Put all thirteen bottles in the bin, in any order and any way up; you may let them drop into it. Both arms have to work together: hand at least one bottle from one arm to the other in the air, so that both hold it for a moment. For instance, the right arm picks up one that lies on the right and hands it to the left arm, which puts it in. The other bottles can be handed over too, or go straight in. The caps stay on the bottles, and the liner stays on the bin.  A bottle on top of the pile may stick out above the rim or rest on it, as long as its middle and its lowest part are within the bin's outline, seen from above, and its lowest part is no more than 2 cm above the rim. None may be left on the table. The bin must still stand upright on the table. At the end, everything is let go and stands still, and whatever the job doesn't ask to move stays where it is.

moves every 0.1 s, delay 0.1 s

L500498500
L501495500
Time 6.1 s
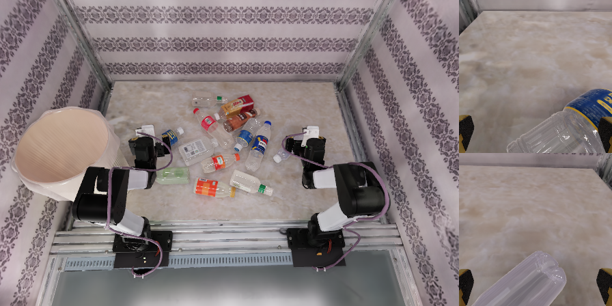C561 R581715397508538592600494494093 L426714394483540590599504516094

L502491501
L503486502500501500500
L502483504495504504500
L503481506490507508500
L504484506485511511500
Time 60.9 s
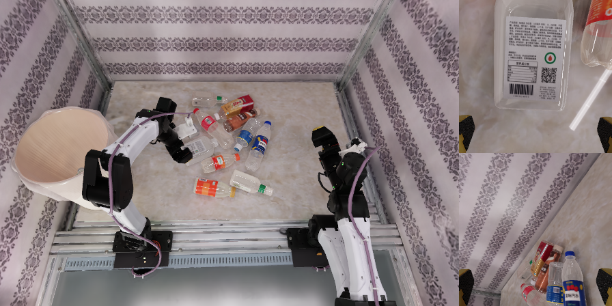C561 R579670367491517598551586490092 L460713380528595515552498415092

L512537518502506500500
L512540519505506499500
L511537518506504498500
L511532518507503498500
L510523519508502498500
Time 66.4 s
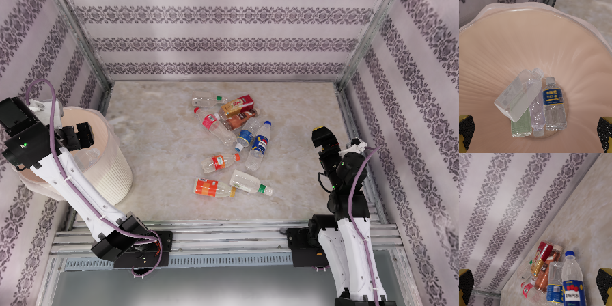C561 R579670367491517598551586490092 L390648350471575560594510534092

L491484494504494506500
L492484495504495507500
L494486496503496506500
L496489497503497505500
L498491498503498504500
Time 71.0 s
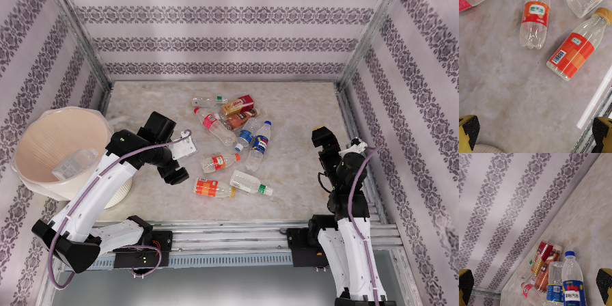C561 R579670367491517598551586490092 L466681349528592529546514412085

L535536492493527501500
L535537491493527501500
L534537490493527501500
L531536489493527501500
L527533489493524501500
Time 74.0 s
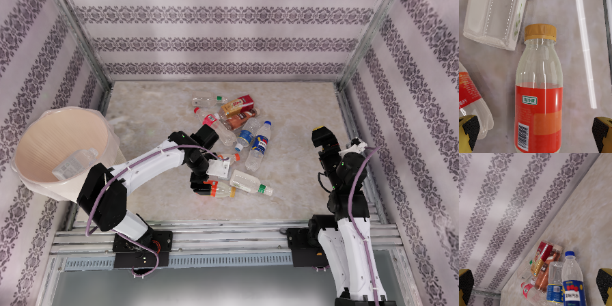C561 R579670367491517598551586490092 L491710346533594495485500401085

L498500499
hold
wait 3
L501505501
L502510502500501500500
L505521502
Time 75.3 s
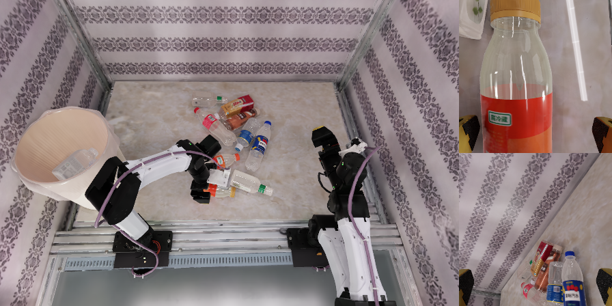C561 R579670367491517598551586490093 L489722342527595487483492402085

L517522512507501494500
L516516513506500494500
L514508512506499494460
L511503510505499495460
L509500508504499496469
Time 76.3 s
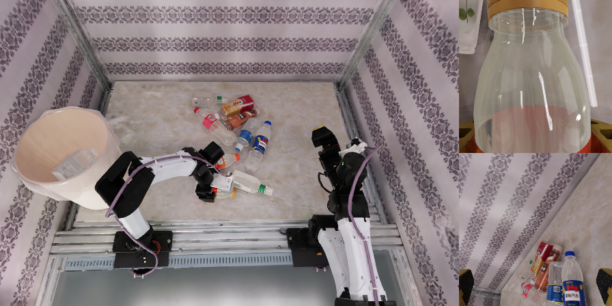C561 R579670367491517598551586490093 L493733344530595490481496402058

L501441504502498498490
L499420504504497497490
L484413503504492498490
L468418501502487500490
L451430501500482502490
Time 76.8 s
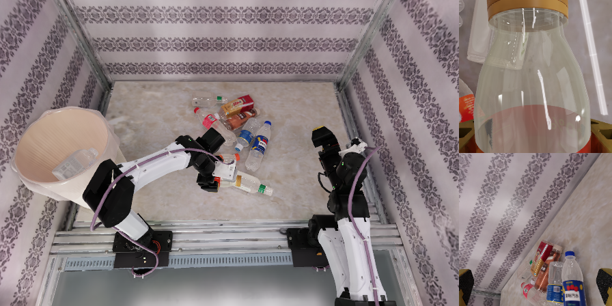C561 R579670367491517598551586490093 L496711348538593498483505402058

L441436503500478502490
L438439504502475501490
L439437504504474500490
L442439503507475499490
L445442503509475498490
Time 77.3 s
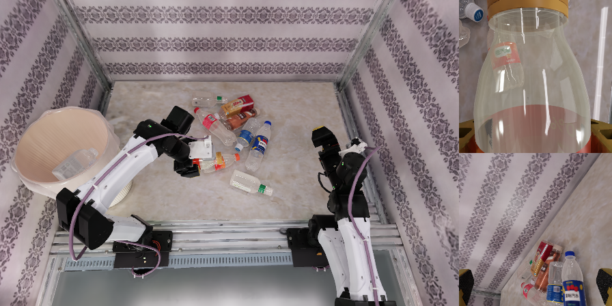C561 R579670367491517598551586490093 L477686353540590514512510401058

L448448502510476497490
L451450502511476497490
L453450503513476497490
L454449503514476497490
L454447503514476497490
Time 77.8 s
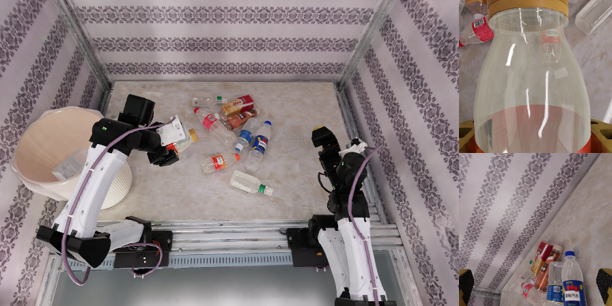C561 R579670367491517598551586490093 L461669357539585536539520410058

L453446504513475497490
L452446503512474498490
L452446502511474499490
L451452501508473499490
L450459500506473500490
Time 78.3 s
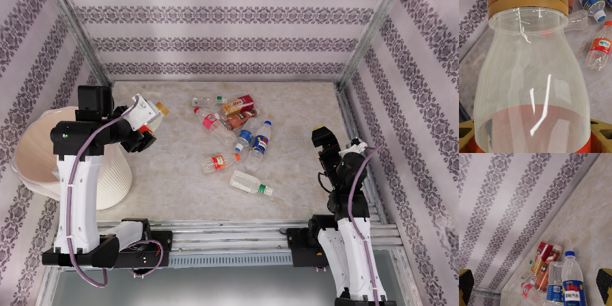C561 R579670367491517598551586490093 L444649361527574561566532432058

L449474496503472500490
L449483491503472500490
L463491489502479501490
L463493488503479501490
L460494487504478502490
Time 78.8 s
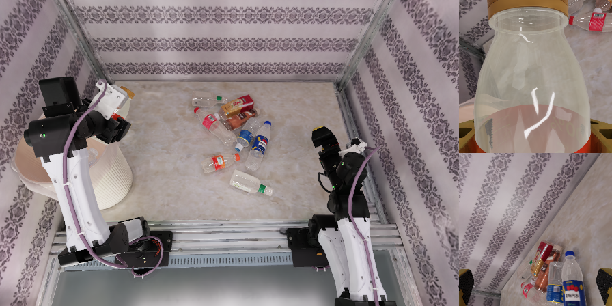C561 R579670367491517598551586490093 L424639362506571570585533460058

L465494487504480502490
L463494488505480502490
L459493489506478503490
L463492491506480503490
L462490492506480504490
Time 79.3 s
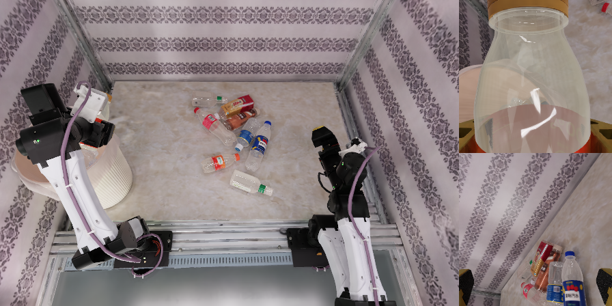C561 R579670367491517598551586490093 L412642358492572569593531479058

L458489492507479504490
L459490492506480504490
L457491492505479504490
L455491493504479504490
L455493494503480504490
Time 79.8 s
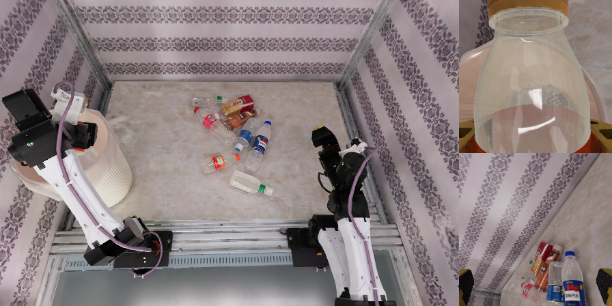C561 R579670367491517598551586490093 L398643354476571566596529503058

L452494494502479503490
L452493493502480503490
L452492492502480503490
L464487493503485505490
L469483494503487506536
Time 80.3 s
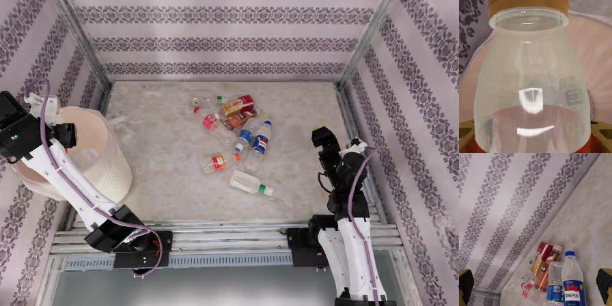C561 R579670367491517598551586490093 L382647352466576556594525523058

L472480493503489506536
L471481492502488505527
L474485492501489504500
L480488492500491503500
L483489490500491503500
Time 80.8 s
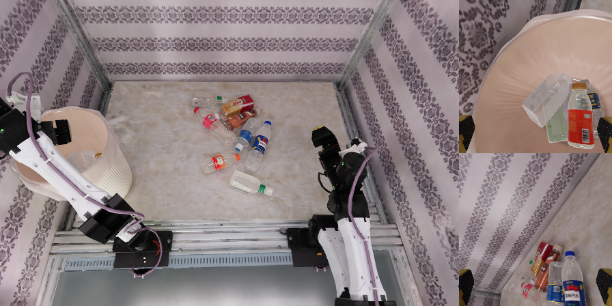C561 R579670367491517598551586490093 L374646352462576553592524532092

L485489489500492503500
L486491488499492503500
L487491489499492502500
L489491489498492502500
L492491489499493502500
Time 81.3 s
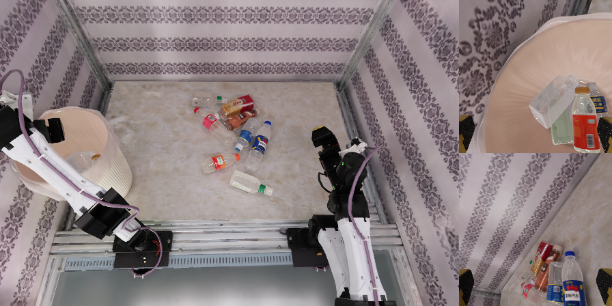C561 R579670367491517598551586490093 L369646351460576551590524536092

L494492488499494502500
L496492488499495503500
L497492489499495503500
L497492489499495503500
L497492489499495503500
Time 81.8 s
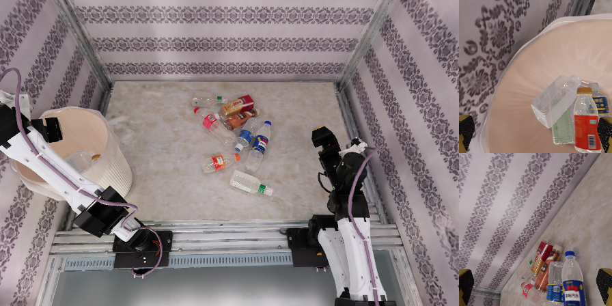C561 R579670367491517598551586490093 L368646351459577550590523538092

L498492491499496503500
L499494493500497502500
L500497496
L501499497
L501498499
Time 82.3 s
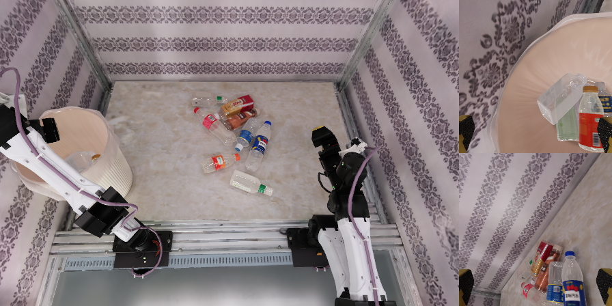C561 R579670367491517598551586490093 L367644349456576547588526541092

L502498499
L502499499
L502498499
hold
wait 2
L500502501
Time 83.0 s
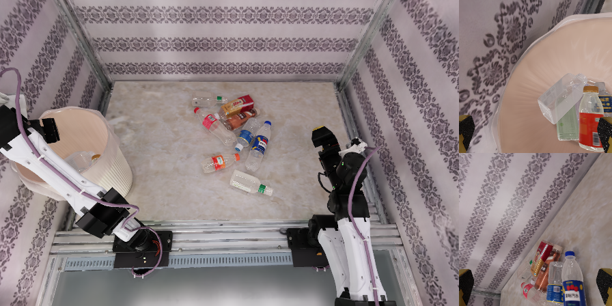C561 R579670367491517598551586490093 L367643348455576547587526541092

L500502501
L500502501
L512503503498505499500
L525505506497508499500
L538507508496512498500
L546508508495515498500
L546508506494515498500
L544510505493514499500
L544512506493514499500
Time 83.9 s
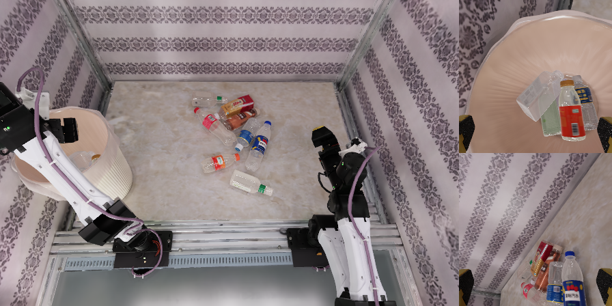C561 R579670367491517598551586490093 L382644352464577552593526526092

L544513505492514498500
L543512505493513498500
L542511504493512498500
L542512504493511499500
L541511503493511499500
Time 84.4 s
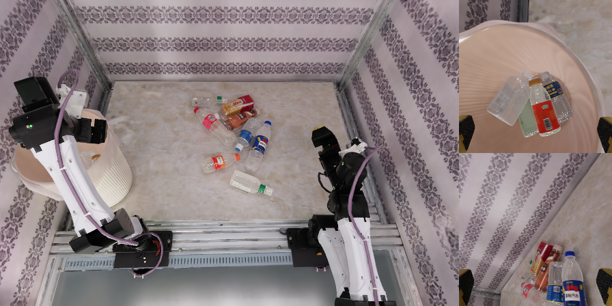C561 R579670367491517598551586490093 L401646357477581554597525503092

L540512503492511499500
L539511503492510499500
L539513504493510499500
L539514505493510500500
L537518506492510500500
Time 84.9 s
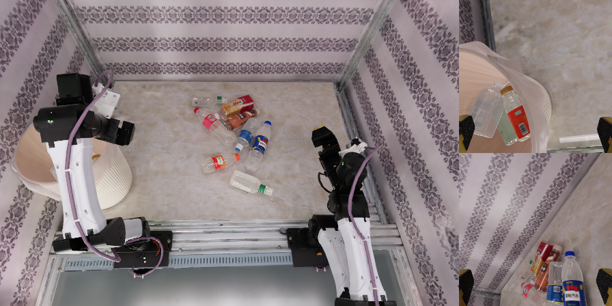C561 R579670367491517598551586490093 L418648359489584554596523484092

L536523507492510500500
L534529508491510500500
L533532510492511501500
L533531513495511500500
L533530517497512500500
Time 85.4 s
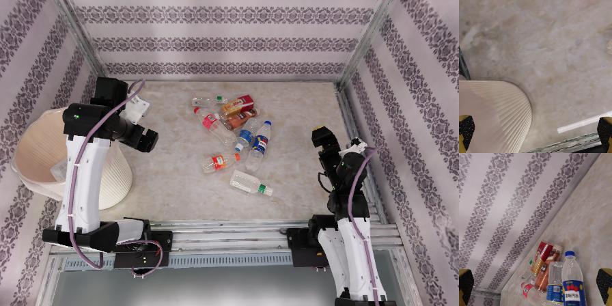C561 R579670367491517598551586490093 L435658360500589545591519463092

L534529518499512499500
L536527519499513499500
L537528519499514498500
L538529519499515498500
L540531518498516497500
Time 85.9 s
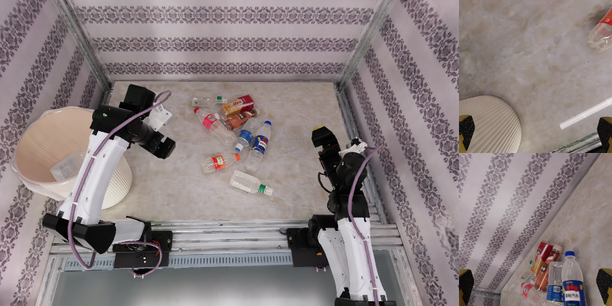C561 R579670367491517598551586490093 L447669362506592539584517448092

L543531517498517497500
L544531516498518496500
L545532515498518496500
L545533514498518496500
L546533513498519496500
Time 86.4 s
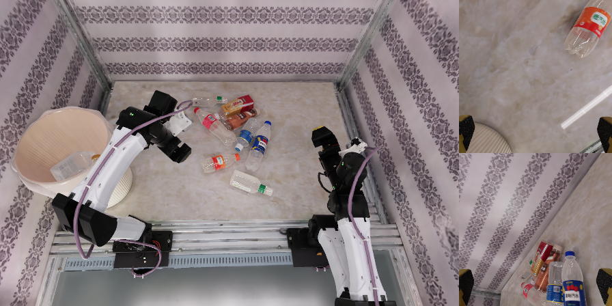C561 R579670367491517598551586490093 L459681366514594532574512434092

L545533512497519496500
L545533512497519496500
L545534511497519496500
L546535509496519496500
L543534508496519496500
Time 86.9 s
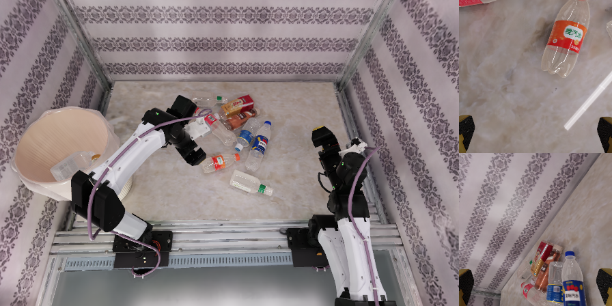C561 R579670367491517598551586490093 L473693370521595524561507421092

L539532506497518496500
L532525504498515496500
L527521502498513496500
L524520502498512497500
L522521501497511498500
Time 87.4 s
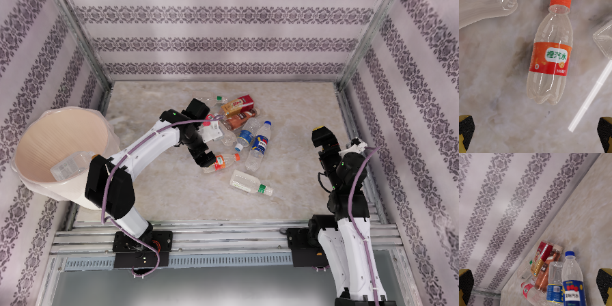C561 R579670367491517598551586490093 L482702372526595518549503413092

L520521500497510498500
L519518499497509498500
L516514498498508498500
L515514498498508498500
L515515498498507498500
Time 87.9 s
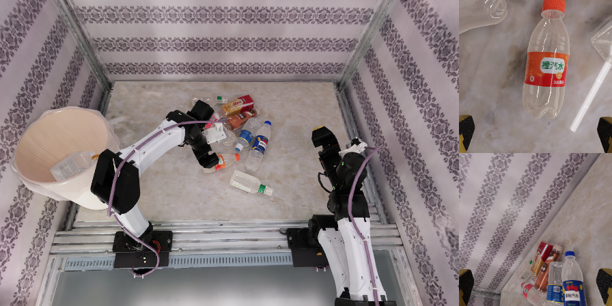C561 R579670367491517598551586490093 L485706373527595515544502410092

L515518498497507498500
L516519497497507498500
L514517496497507499500
L512514495497506499500
L511512495497506499500
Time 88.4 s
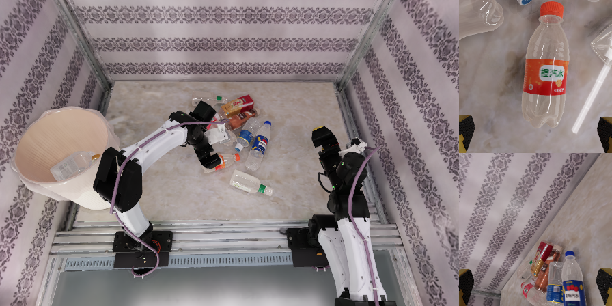C561 R579670367491517598551586490093 L487708374528595515542501409092

L510512495497505499500
L510512496497505499500
L510512496497505499500
L508510496498504499500
L505505497499503499500
L502502498
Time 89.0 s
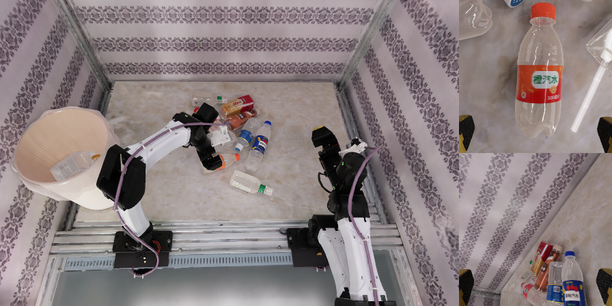C561 R579670367491517598551586490093 L490710373529595512539499408092

hold
hold
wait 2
L501505501
L502511502
L505521503500502500500
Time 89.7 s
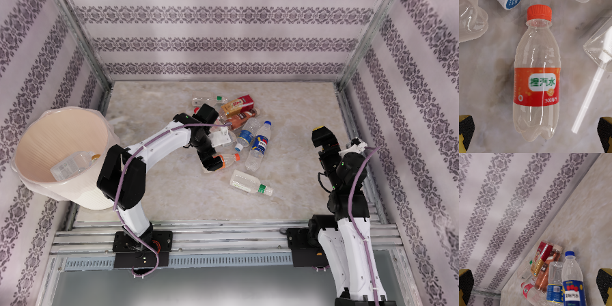C561 R579670367491517598551586490093 L490711373530595511538499407092

L508529504
L510536505500503500500
L512539507
L511536508
L510532508503501498500
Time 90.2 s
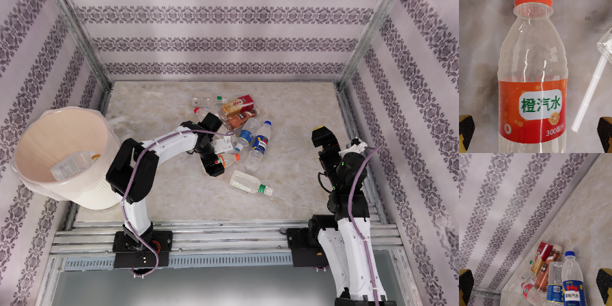C561 R579670367491517598551586490093 L492725373529596508535497407092

L509521508503500498500
L508514508503500498500
L506507507503500498460
L504503505502499499460
L502501502501499499460
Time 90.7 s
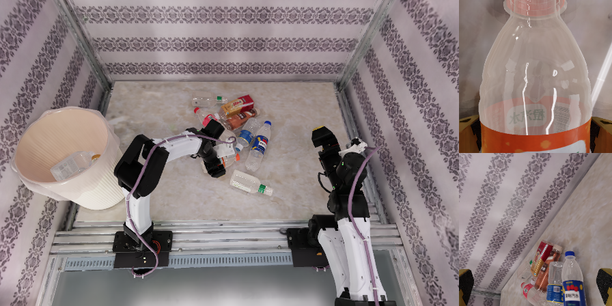C561 R579670367491517598551586490093 L494734374530595509534498406065

L501501502501499500476
L500501501500499500478
L500501501500499500479
L500501500500499500479
L500492500
L499484500
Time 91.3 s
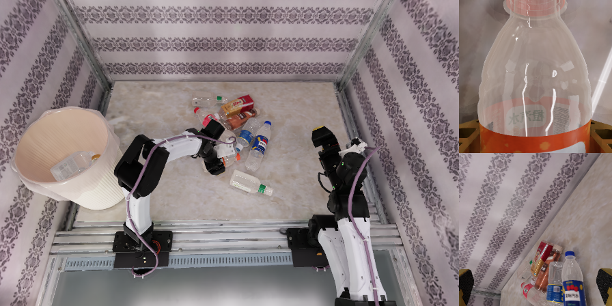C561 R579670367491517598551586490093 L495734375531595510534499406053

L499467500
L499450500
L495428501502493499490
L489413499504487498490
L486430496503487499490
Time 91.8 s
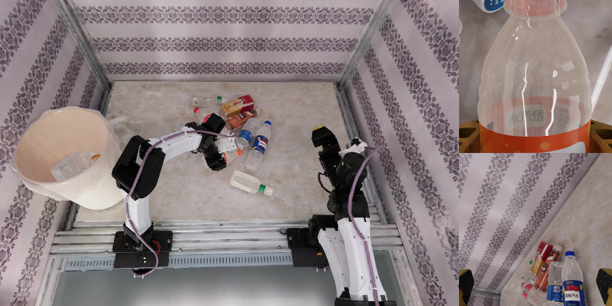C561 R579670367491517598551586490093 L496723376532594511536499407053

L470438493504482500490
L454445490503478501490
L439442489504473501490
L430440490505471500490
L426444489505470501490
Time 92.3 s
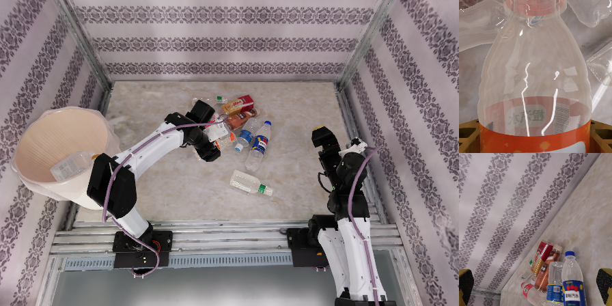C561 R579670367491517598551586490093 L487699374533591524554503416053

L427450486503470501490
L428452484502470502490
L428450485503470501490
L429444486505470500490
L430440485507471500490
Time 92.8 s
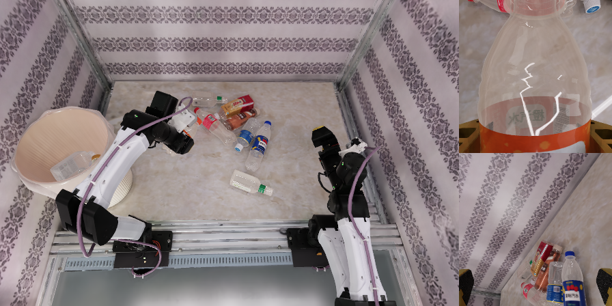C561 R579670367491517598551586490093 L462681372525589539580504441053

L431439483507471500490
L432442480506472500490
L433444479506472499490
L434446477505473499490
L436446475505473499490
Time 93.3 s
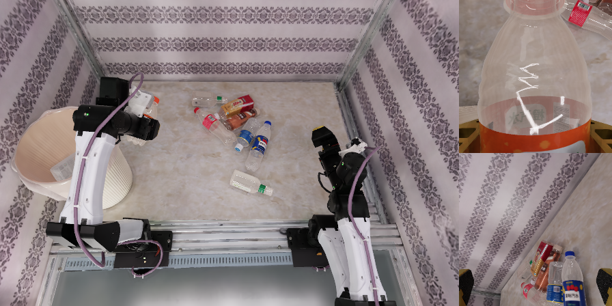C561 R579670367491517598551586490093 L435659370510583555597506474053

L440448475504475498490
L450462478502480497490
L459475480500484497490
L465488480500487497490
L465492481502488498490
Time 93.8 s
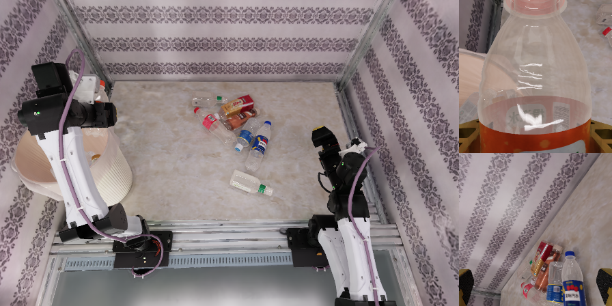C561 R579670367491517598551586490093 L410642365491579561599504509053

L466497483503489498490
L471499486504491499490
L479501491503494500490
L485499494504496501490
L486493496507497503490
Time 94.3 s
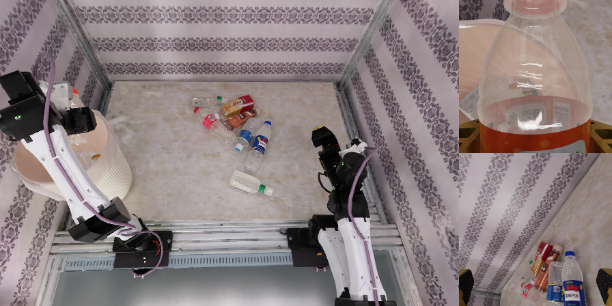C561 R579670367491517598551586490093 L397645360486581557597499526053

L485492497507497504490
L487490496507497504490
L490487496508497505490
L494487497507498505490
L494488496507498505540
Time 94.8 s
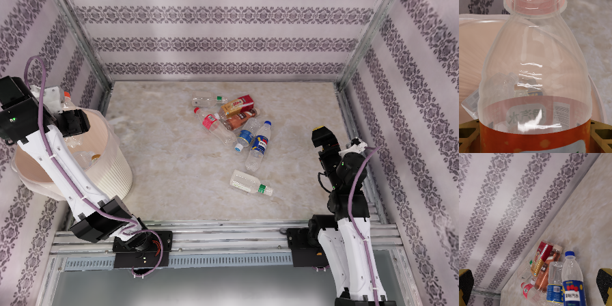C561 R579670367491517598551586490093 L392648359484580557595497531053

L493487496507498505540
L492488495507497505529
L492488495506497505500
L495488495506499505500
L497487496506499505500
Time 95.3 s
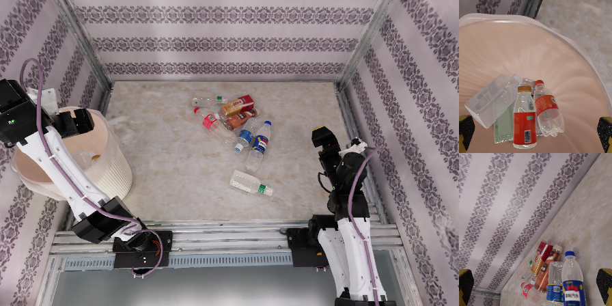C561 R579670367491517598551586490093 L389648359482579558594496534092

L499487496505500505500
L501486496505500505500
L501486495505500505500
L501486495505500505500
L501487496505500504500
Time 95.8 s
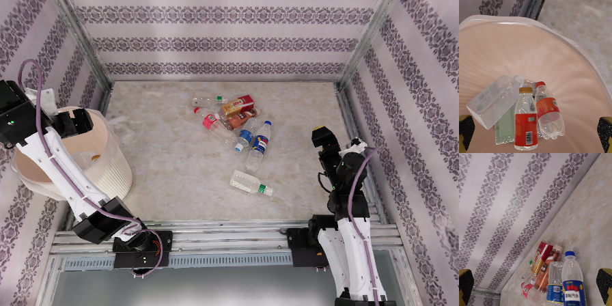C561 R579670367491517598551586490093 L388648359481578559594497534092

L500491498503500503500
L499496500
L498499501
L498499501
hold
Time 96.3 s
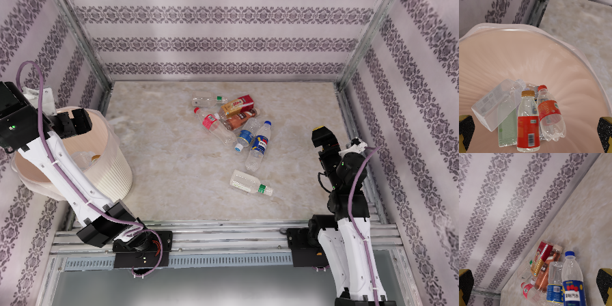C561 R579670367491517598551586490093 L389645358479576562594499534092

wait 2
L511501503499501500500
L523503504498503500500
L535505505497504500500
L540508502496502500500
L540510499495500500489
L537512498495498500489
L534513498494497501493
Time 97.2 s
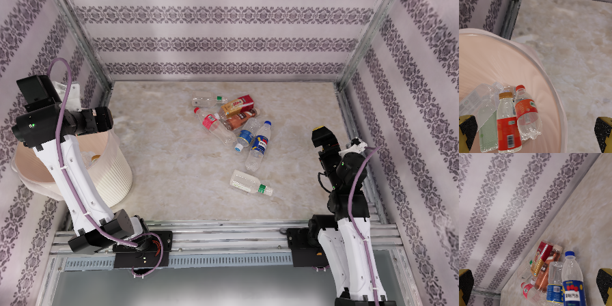C561 R579670367491517598551586490093 L406645362487576563598499520085

L533514498494496501500
L532513499494496502500
L531514498494495502500
L530515498494495502500
L529517499493495502500
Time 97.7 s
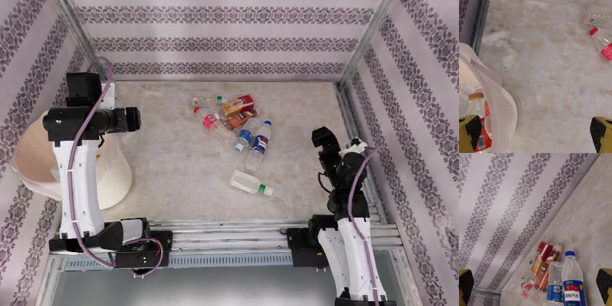C561 R579670367491517598551586490093 L425647365494578562599499510082

L529520500492495503500
L529522501491495504500
L528525501491495504500
L526526500492495505500
L525528500492496505500
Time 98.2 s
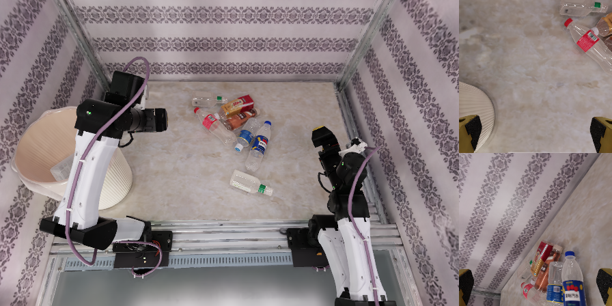C561 R579670367491517598551586490093 L443652368499581558600498504082

L525530501493497506500
L526531503494497506500
L527531505495498505500
L528529508497498505500
L529529509497499505500
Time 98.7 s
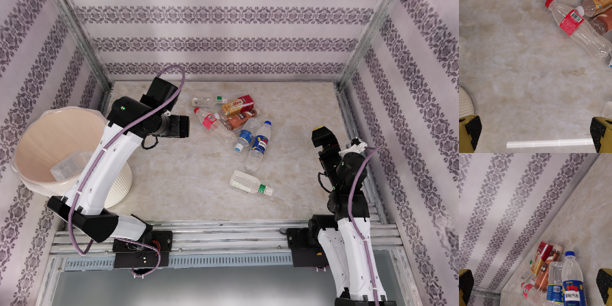C561 R579670367491517598551586490093 L458661368502586551600499498082

L530529509498499505500
L530529508498500505500
L530529507498500505500
L531529508498500505500
L531530508498500505500
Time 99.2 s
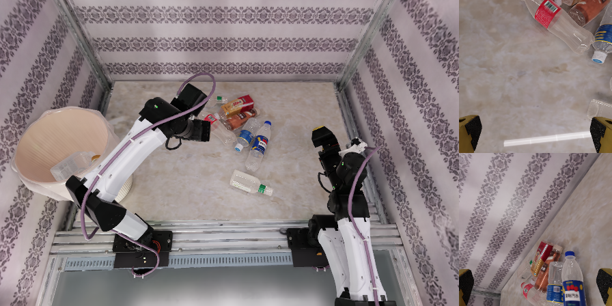C561 R579670367491517598551586490093 L473670371505588547600499491082

L531530507498501505500
L532529507498501505500
L532528506498502505500
L534526507498502504500
L535523507499502503500
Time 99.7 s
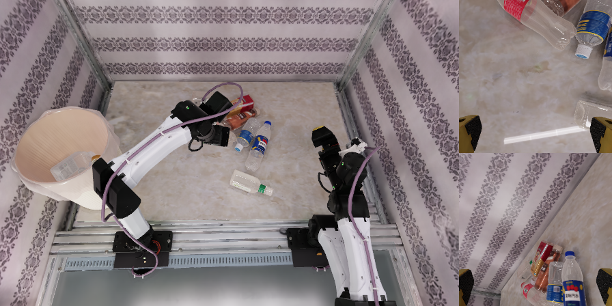C561 R579670367491517598551586490093 L488682374505591542599501485082

L537521507499502502500
L537523505498503502500
L538524504497503502500
L537526503497504502500
L537526502497504502500
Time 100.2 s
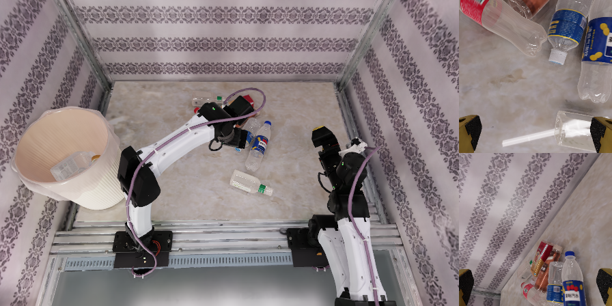C561 R579670367491517598551586490093 L503690378508592539598501478082

L537527501497504503500
L538527502497504503500
L537528501496504503500
L533528500496504504500
L527527499496504504500
